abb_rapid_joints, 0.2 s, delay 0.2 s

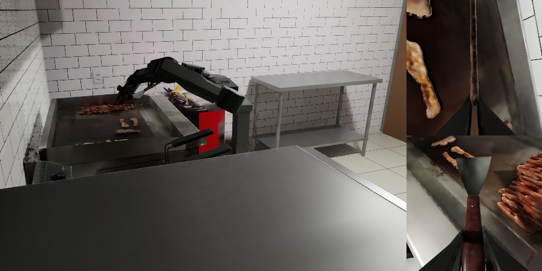R joints -93 79 79 -95 -108 38 59, 523 -325 503, 40 68 -61, 84 -54 -6, 24. L joints 116 6 -124 59 -103 24 77, 718 -9 477, 63 43 -65, 75 -13 64, 6. Torso joints 100. Base. Camera 516 1983 995, -14 -93 -34, -99 14 0
T_ROB_R: MoveAbsJ [-93.4,78.8,79.3,-94.6,-107.8,38.3,58.7], vmax, fine, tool0;
T_ROB_R: g_MoveTo 24.0;
T_ROB_L: MoveAbsJ [116.4,6.3,-124.3,58.8,-103.3,23.6,76.6], vmax, fine, tool0;
T_ROB_L: g_MoveTo 6.2;
Set_torso [100.0];
Set_base [0.0,0.0,0.0];

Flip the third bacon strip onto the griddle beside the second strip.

T_ROB_R: g_MoveTo 0.0;
T_ROB_L: MoveAbsJ [108.6,9.4,-123.5,53.4,-107.2,22.4,77.9], vmax, fine, tool0;
T_ROB_L: g_MoveTo 0.4;
